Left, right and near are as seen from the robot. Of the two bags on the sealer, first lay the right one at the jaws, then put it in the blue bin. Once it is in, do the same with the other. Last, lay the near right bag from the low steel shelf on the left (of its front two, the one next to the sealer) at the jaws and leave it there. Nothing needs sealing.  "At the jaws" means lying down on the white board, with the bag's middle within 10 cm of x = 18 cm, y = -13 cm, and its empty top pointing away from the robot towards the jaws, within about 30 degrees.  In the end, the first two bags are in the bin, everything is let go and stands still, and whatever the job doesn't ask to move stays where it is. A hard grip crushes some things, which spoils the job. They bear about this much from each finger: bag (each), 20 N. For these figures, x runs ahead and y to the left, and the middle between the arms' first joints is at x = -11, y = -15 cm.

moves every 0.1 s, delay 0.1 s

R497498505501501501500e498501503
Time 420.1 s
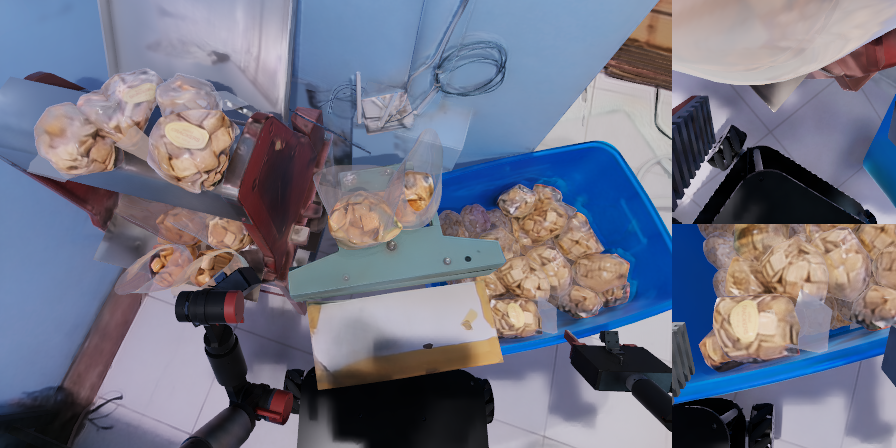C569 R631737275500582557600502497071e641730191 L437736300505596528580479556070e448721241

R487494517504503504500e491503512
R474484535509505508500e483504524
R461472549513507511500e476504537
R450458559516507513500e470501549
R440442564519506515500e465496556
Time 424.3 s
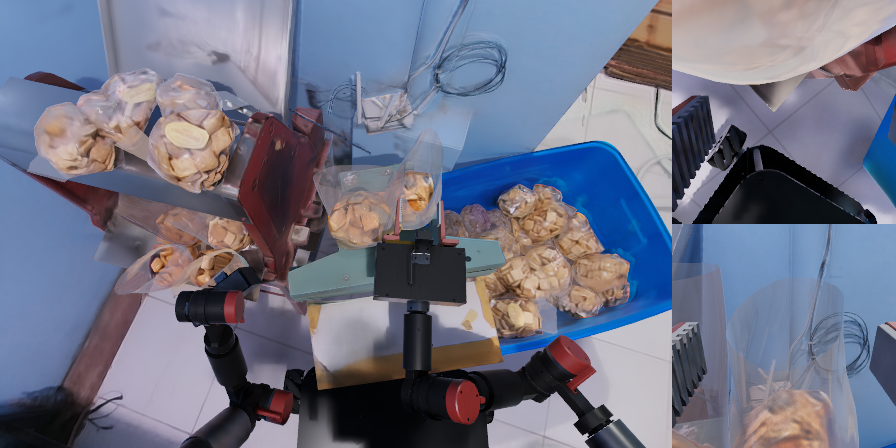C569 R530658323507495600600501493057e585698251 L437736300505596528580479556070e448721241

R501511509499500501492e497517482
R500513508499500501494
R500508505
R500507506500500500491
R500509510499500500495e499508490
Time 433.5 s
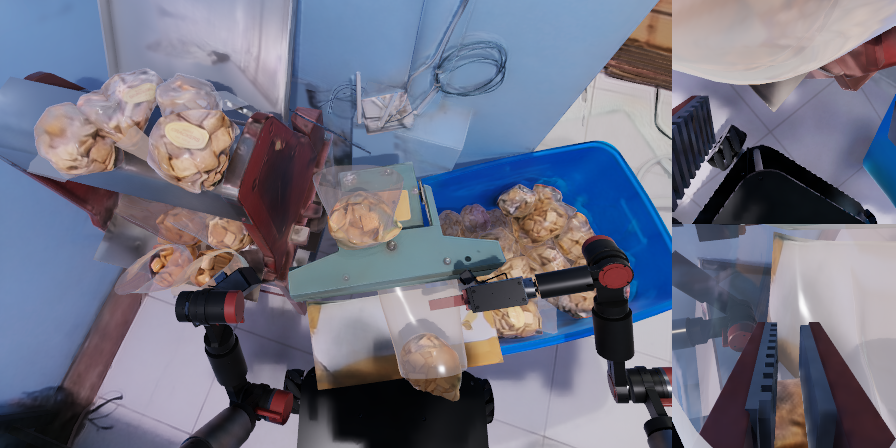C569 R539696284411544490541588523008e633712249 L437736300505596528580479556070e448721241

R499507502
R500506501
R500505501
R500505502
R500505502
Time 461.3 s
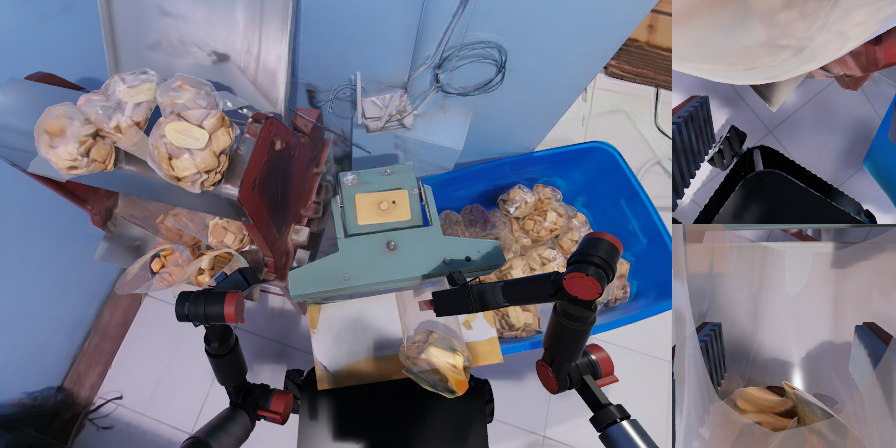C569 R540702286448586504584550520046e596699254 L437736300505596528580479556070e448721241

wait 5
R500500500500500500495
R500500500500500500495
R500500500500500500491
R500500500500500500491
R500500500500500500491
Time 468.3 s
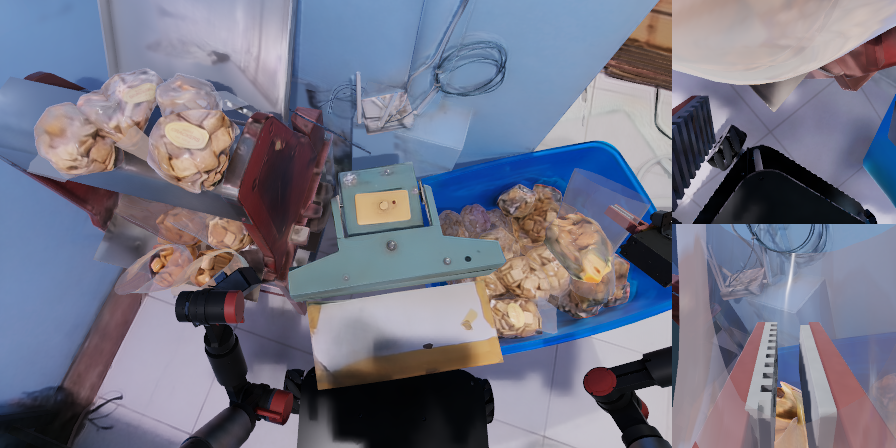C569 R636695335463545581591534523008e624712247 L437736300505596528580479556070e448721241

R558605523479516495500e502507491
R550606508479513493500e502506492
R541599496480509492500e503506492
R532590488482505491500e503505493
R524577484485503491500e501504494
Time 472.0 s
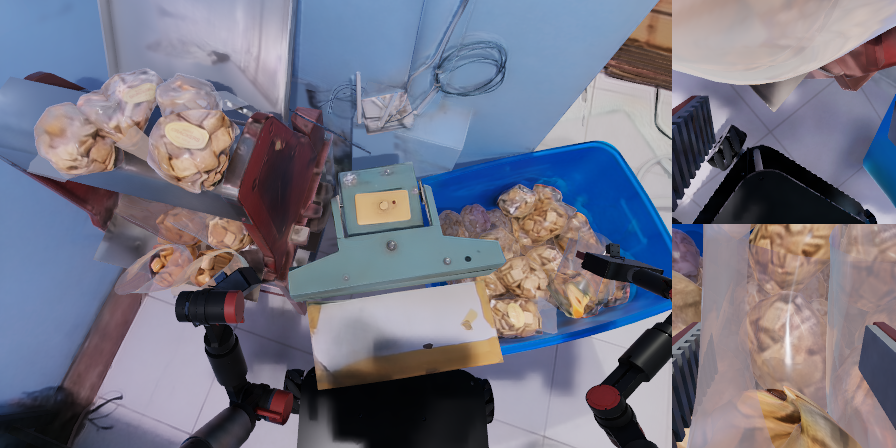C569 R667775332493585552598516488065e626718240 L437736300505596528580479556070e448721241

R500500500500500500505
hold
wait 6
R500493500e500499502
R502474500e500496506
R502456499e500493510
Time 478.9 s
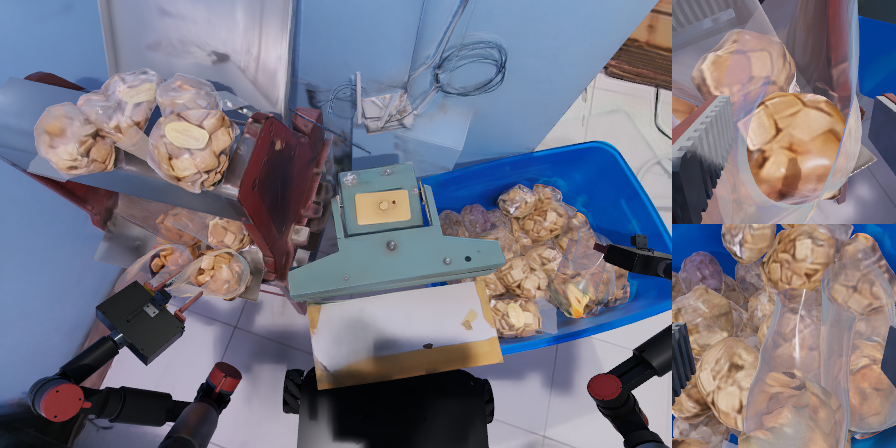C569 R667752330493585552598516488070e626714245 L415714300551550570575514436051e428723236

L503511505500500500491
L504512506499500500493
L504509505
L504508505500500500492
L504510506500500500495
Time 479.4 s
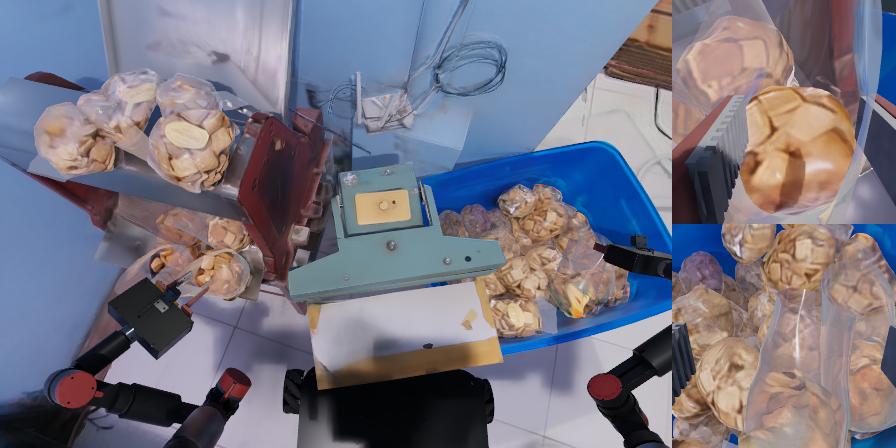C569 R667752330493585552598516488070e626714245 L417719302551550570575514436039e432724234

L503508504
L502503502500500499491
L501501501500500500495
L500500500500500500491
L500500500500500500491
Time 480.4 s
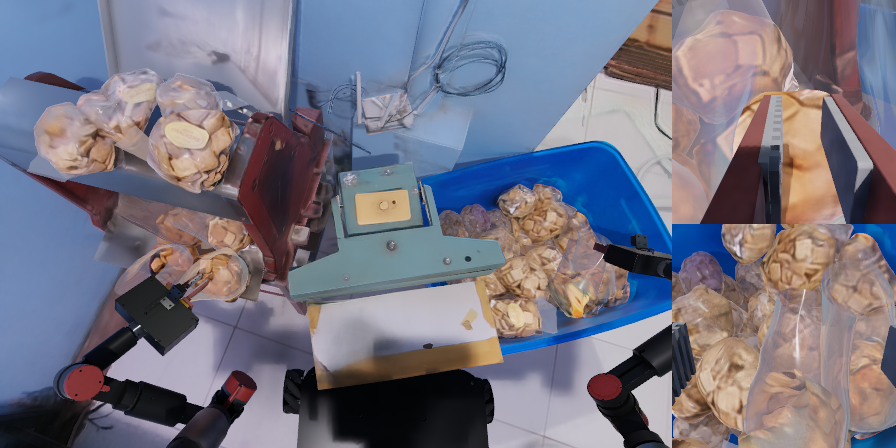C569 R667752330493585552598516488070e626714245 L418721304551550570575514436012e433725233

L500500500500500500495
hold
hold
hold
hold
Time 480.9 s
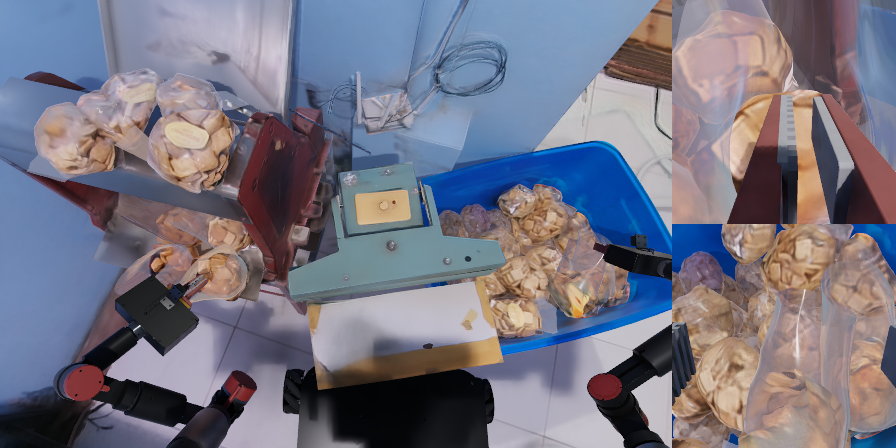C569 R667752330493585552598516488070e626714245 L418721304551550570575514436008e433725234

L501494499
L502488498
L502486498
L501491499
L504493497
L507492493
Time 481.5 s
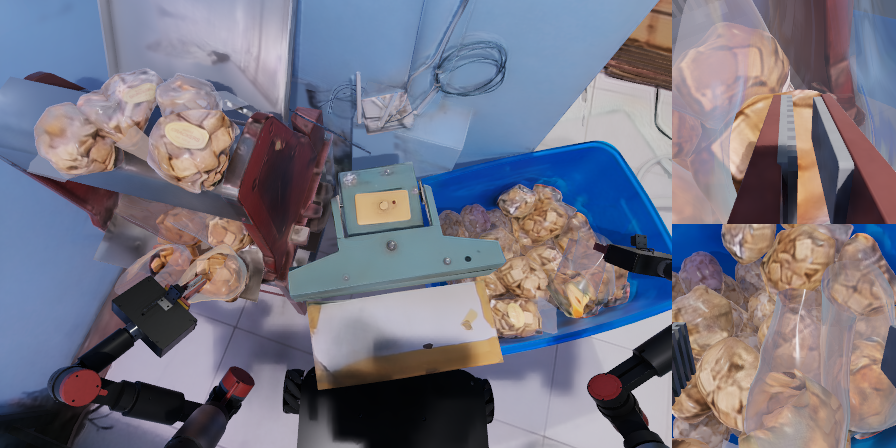C569 R667752330493585552598516488070e626714245 L419716302551551570575514435008e433724235

L507492492
L505494495
L506493495
L508492493
L508492492
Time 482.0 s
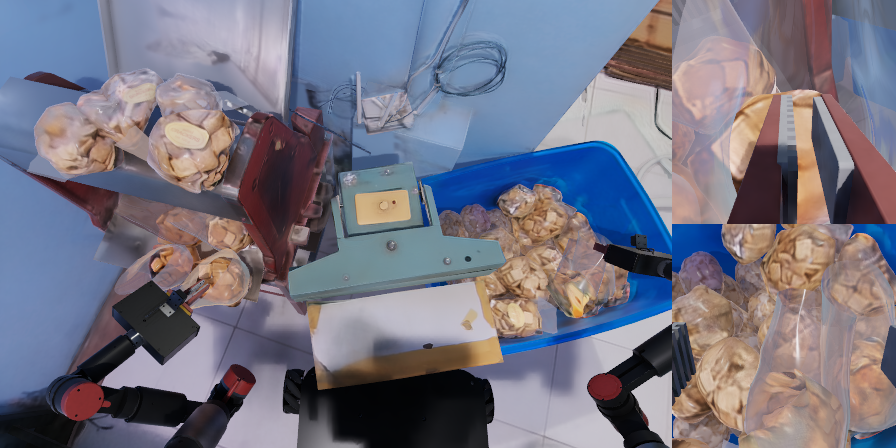C569 R667752330493585552598516488070e626714245 L423713298551551570575514435008e434723237

L506493494
L506493495e504497507
L507492493e504497507
L508492492
L506493494
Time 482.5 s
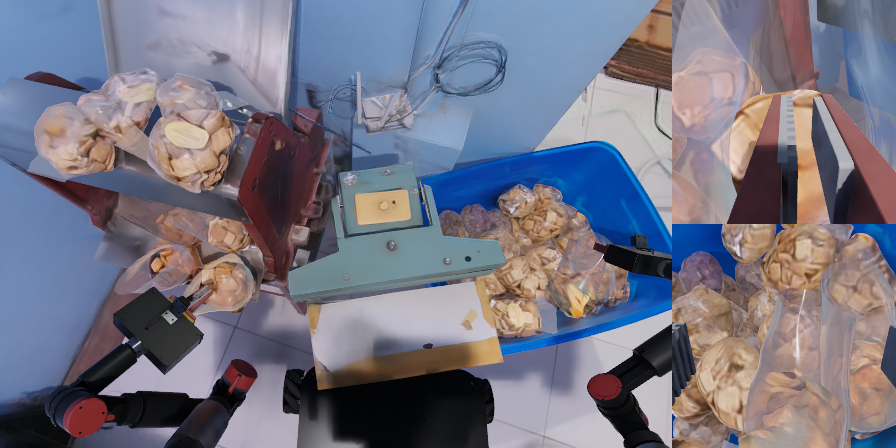C569 R667752330493585552598516488070e626714245 L426709294551551570575514435008e435722239

L503497498
hold
hold
hold
L501496502501501500500e498499502
L507487505501504501500e492496507
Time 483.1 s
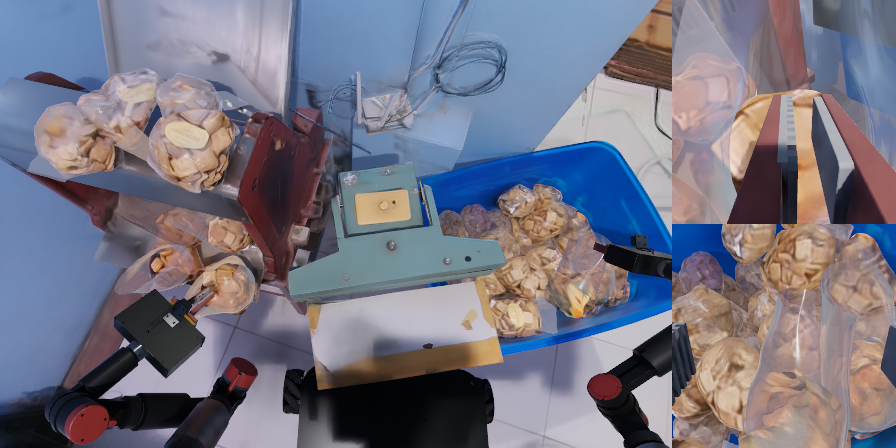C569 R667752330493585552598516488070e626714245 L427707294551550570575514435008e433721241

L515476509502508502500e484491514
L521467510502512504500e478485521
L525463506501514506500e471479525
L527463501499516509500e467474527
L525468495497515512500e465468527
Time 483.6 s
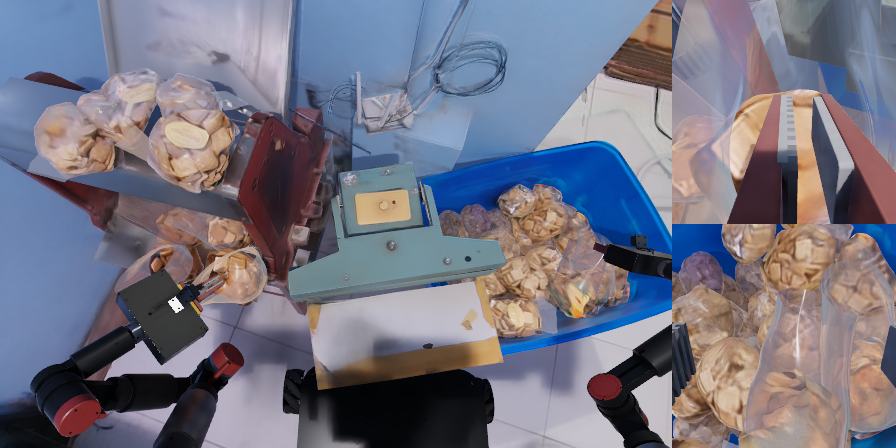C569 R667752330493585552598516488070e626714245 L439691296561555557557520420008e422712251

L521474489495513515500e464463526
L514483483492511517500e465460523
L505490480491508519500e466458520
L496495479491504521500e468457515
L489498480491501520500e471460511
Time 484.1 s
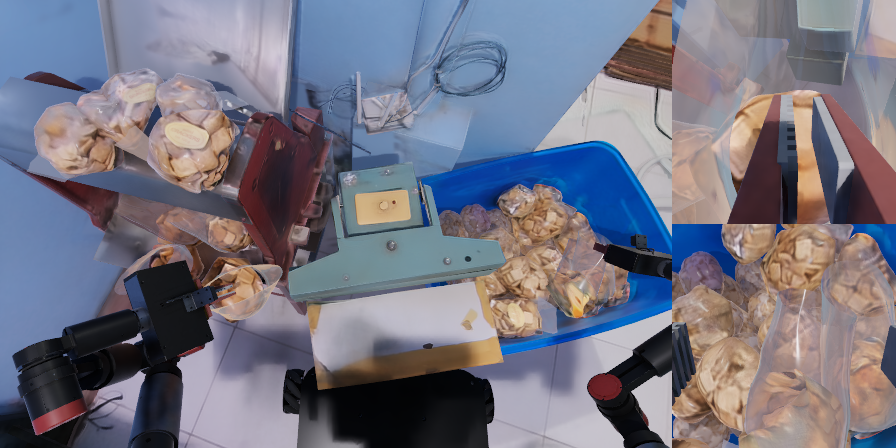C569 R667752330493585552598516488070e626714245 L445682287548579538535522409008e405692263

L486500482492499518500e476464507
L484501485494497516500e481470504
L486501488496497512500e486478502
L491500493497498506500e492487500
L496499498e497495500
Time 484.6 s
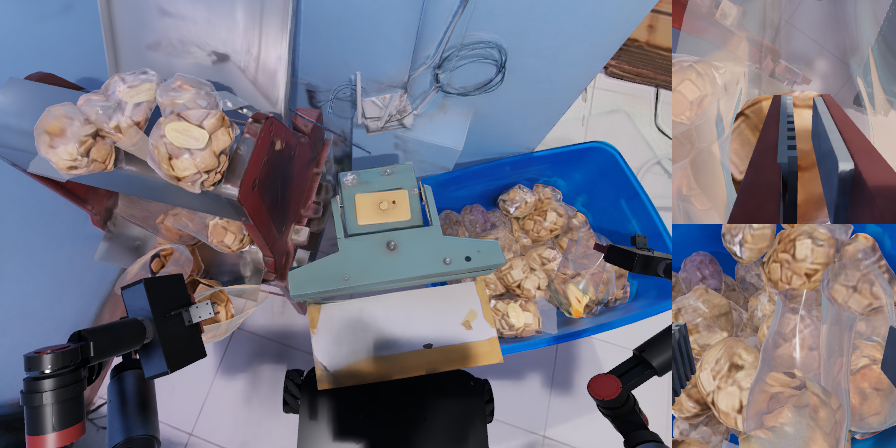C569 R667752330493585552598516488070e626714245 L438683280524592531533522408008e396678266

hold
hold
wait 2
L505500500499500499500e501499501
L517499500494499496500e505497505
L532498499487498492500e509495509
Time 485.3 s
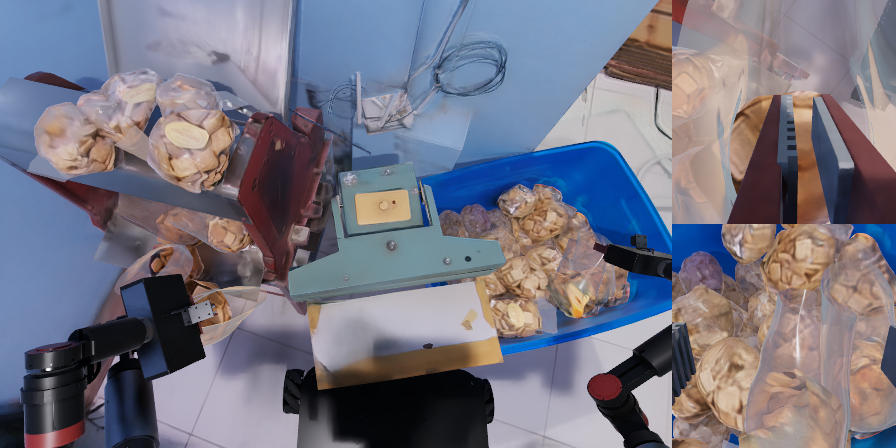C569 R667752330493585552598516488070e626714245 L440683280525593527535517408008e397676268

L547496498482496489500e514493512
L558494496476493488500e518490515
L565494495472490490500e521488517
L570496495469487493500e524486518
L573498495467483496500e526485517
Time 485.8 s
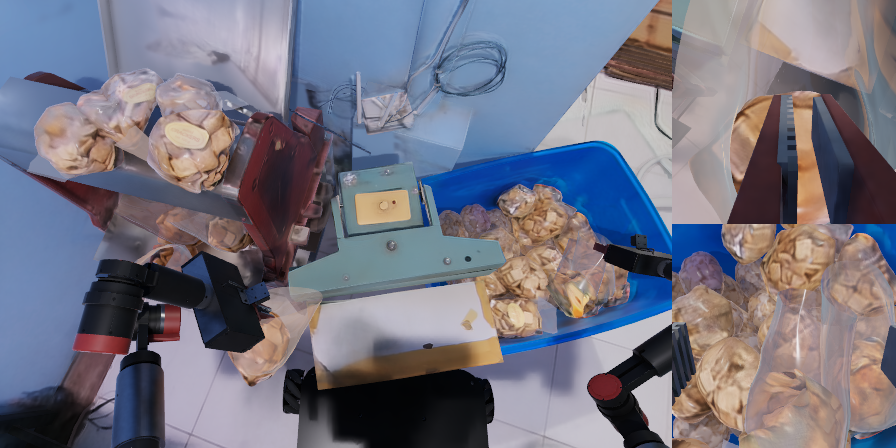C569 R667752330493585552598516488070e626714245 L472680276541590487550466420008e407671275

L572503497468480501500e528483517
L569510500470478506500e529481515
L563516505473476509500e528481513
L556521508478476511500e527483511
L546525510482477511500e524485508
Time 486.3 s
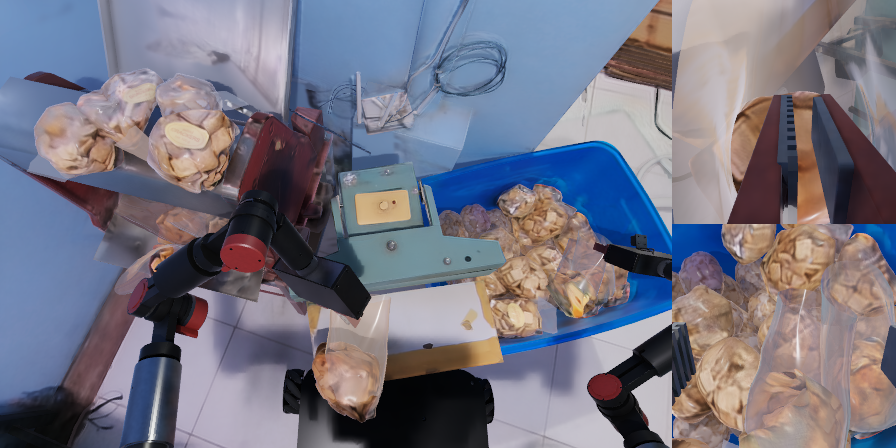C569 R667752330493585552598516488070e626714245 L508687276542581459580446476008e420662281

L535524510487481510500e519487506
L525519510492485508500e516490504
L513512506496492505500e509494502
L505504502499497502500e504497501
hold
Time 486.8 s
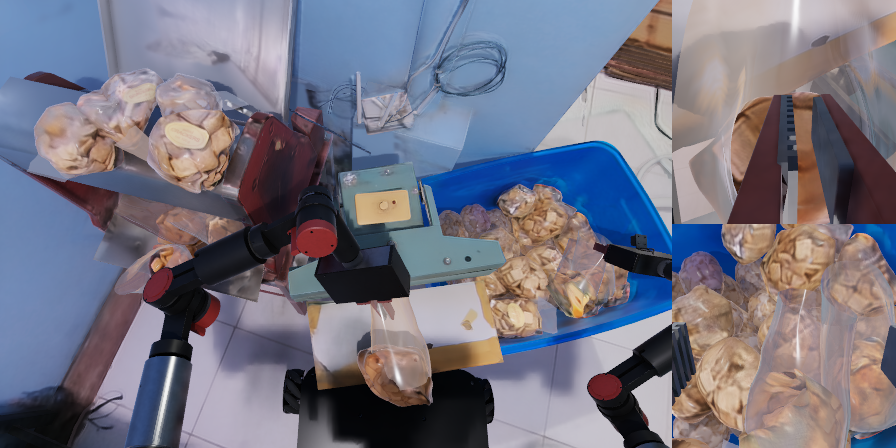C569 R667752330493585552598516488070e626714245 L519696280541581458590456503008e428657283

hold
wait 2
L500504502
L501507503
L501506503e509519499
L501506503e511524498
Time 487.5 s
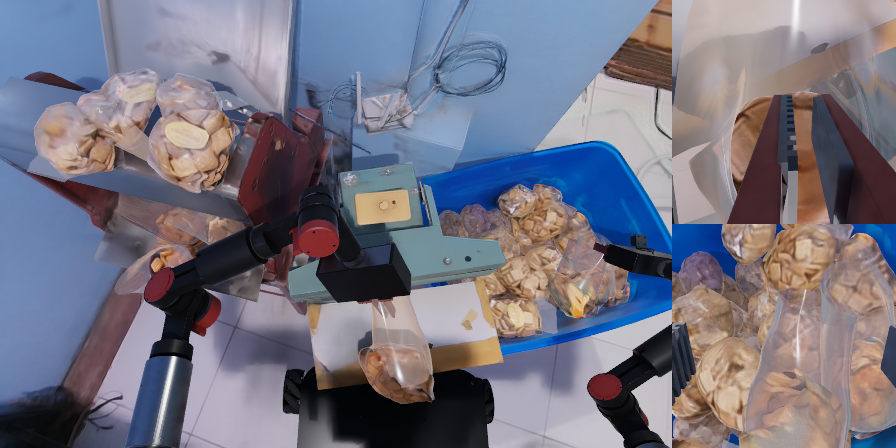C569 R667752330493585552598516488070e626714245 L520697281542581459589455503008e429659283

L502507502
L502506502
L500503501e509516498
L500503501e512520497
L500505501
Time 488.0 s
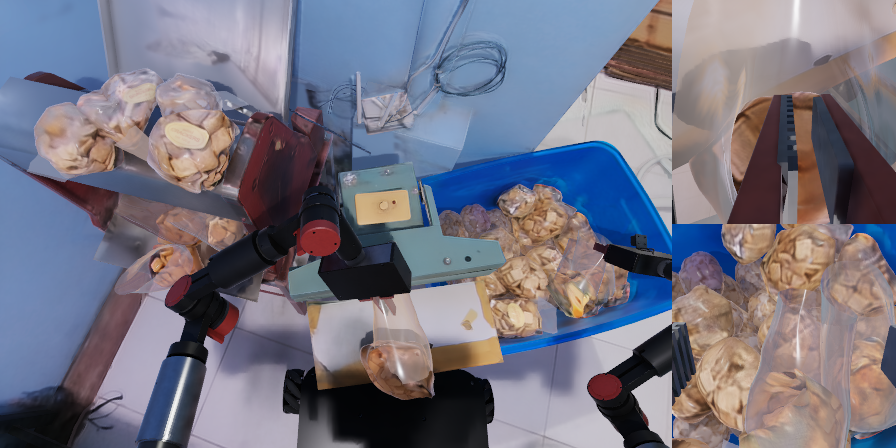C569 R667752330493585552598516488070e626714245 L520700282541581459590456502008e433667282

L501504501
L501503501
L501503501e509512497
L501503501e510514497
L500504501
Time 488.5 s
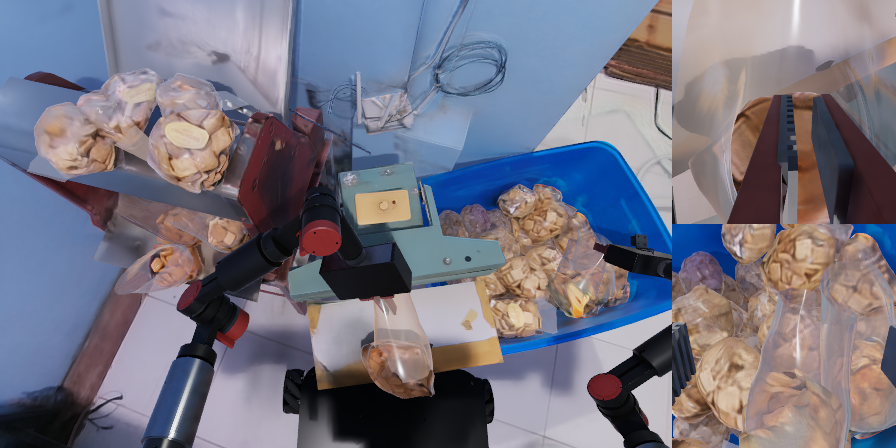C569 R667752330493585552598516488070e626714245 L520702282541581459590456502008e436672281

L500502501
L500502501
L500502501
L501502501e507508498
Le508509497
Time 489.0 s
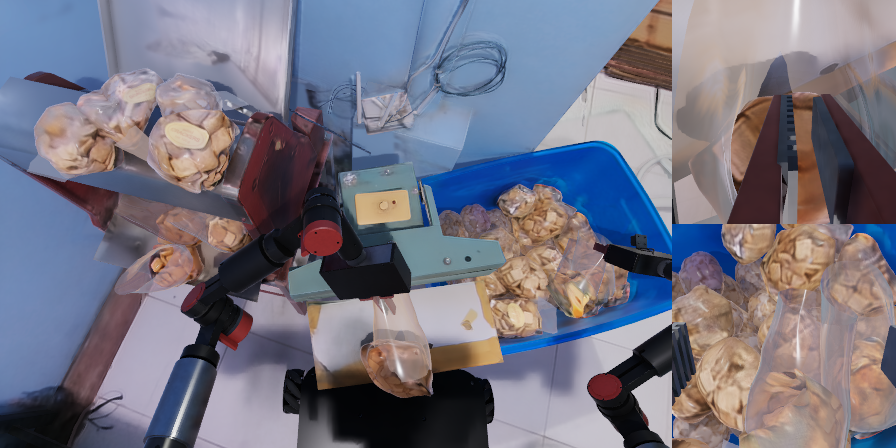C569 R667752330493585552598516488070e626714245 L521702283542581459589455502008e437674281

L500502500
L500502500
L500502500
L500503500
L500503500e505507498
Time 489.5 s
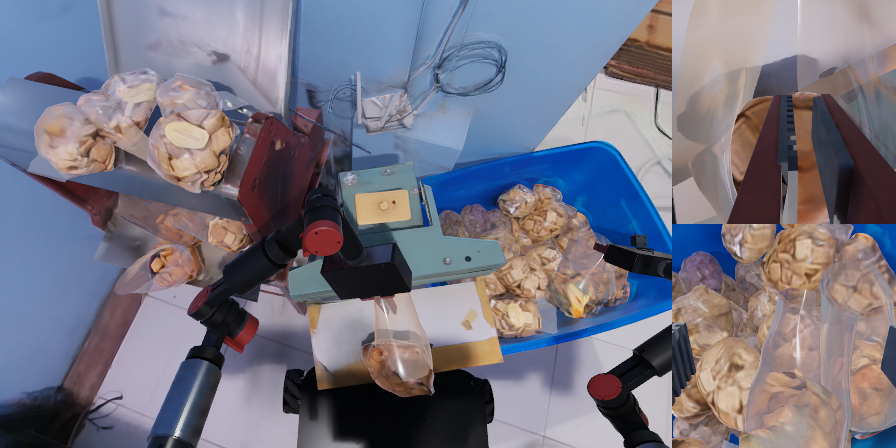C569 R667752330493585552598516488070e626714245 L521704283542581459589455502008e439676280

Le506507497
L500501500500500500540
L500501500500500500540
L500500500500500500540
L500500500500500500532
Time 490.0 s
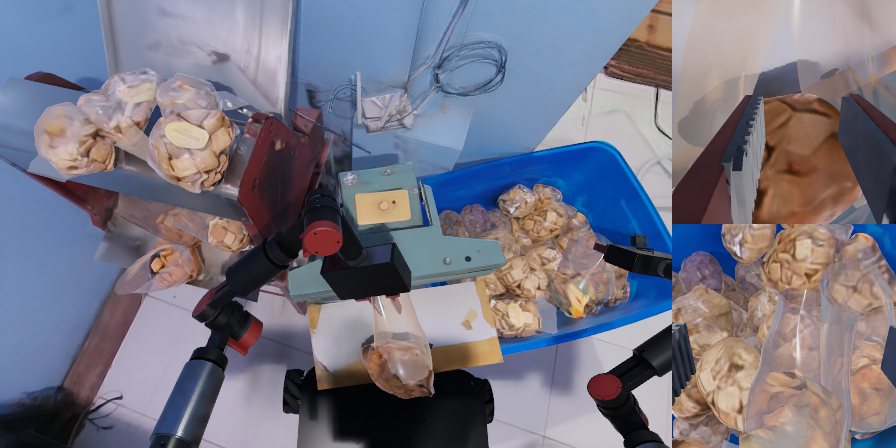C569 R667752330493585552598516488070e626714245 L521704283542581459589455503042e440678279

L500500500500500500520
L500500500500500500508
hold
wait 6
L494487507e499489503
L481458521e498465510
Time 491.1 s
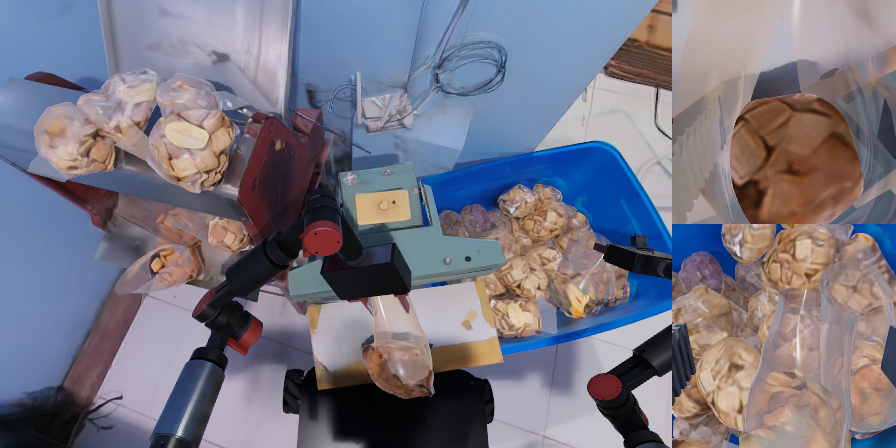C569 R667752330493585552598516488070e626714245 L520702284542581458589455503062e440674280

L473435526e497448512
L478442517e498455508
L491473506e499479503
L499495501
hold
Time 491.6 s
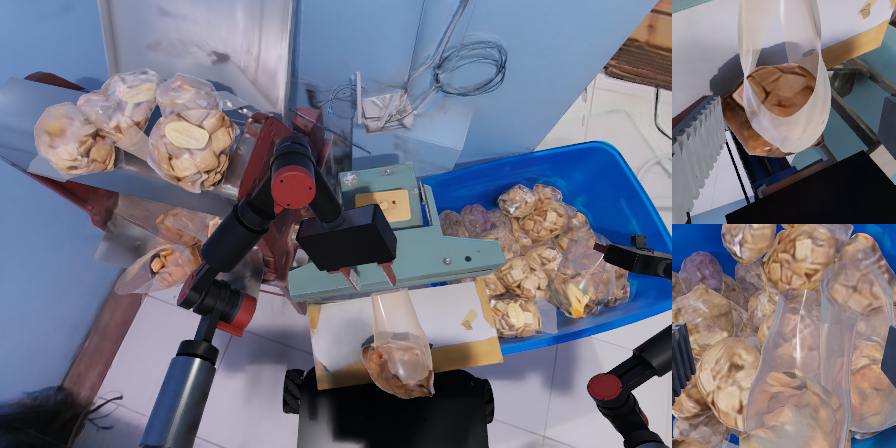C569 R667752330493585552598516488070e626714245 L512682292542581459589455503062e439660283

hold
hold
hold
hold
hold
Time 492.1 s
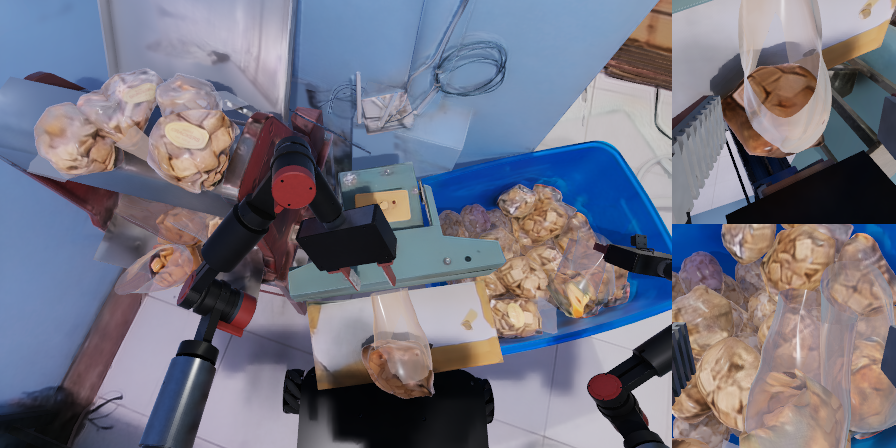C569 R667752330493585552598516488070e626714245 L512682292542581459589455503062e439660283

hold
hold
hold
hold
hold
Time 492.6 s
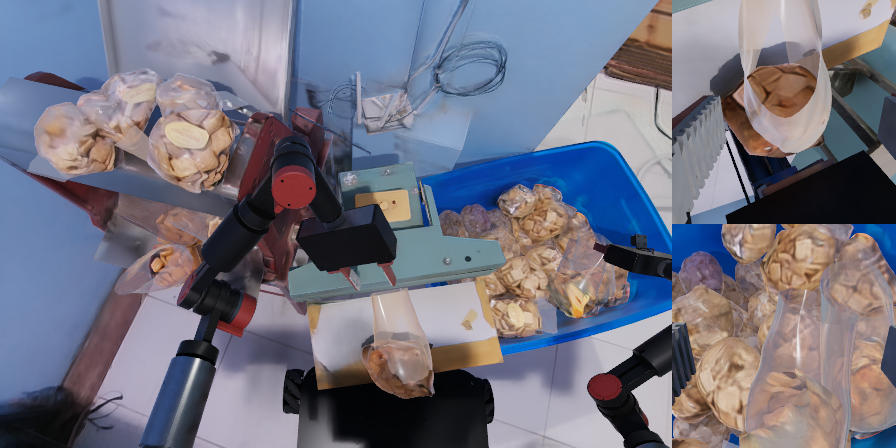C569 R667752330493585552598516488070e626714245 L512682292542581459589455503062e439660283

hold
hold
hold
hold
hold
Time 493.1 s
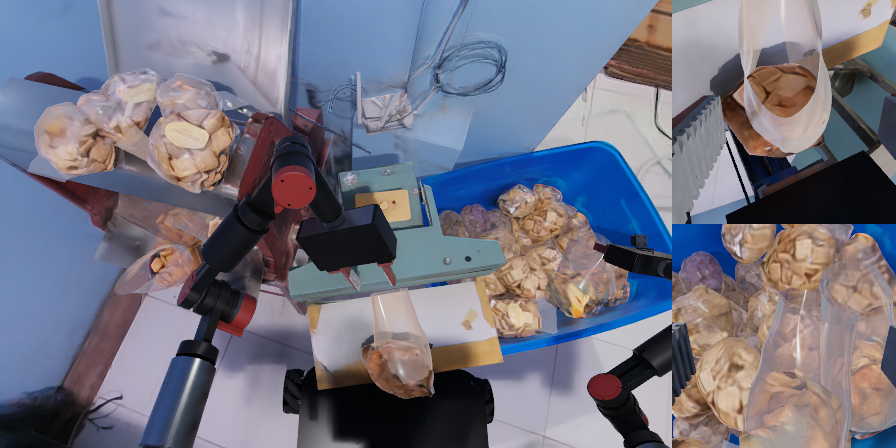C569 R667752330493585552598516488070e626714245 L512682292542581459589455503062e439660283

done
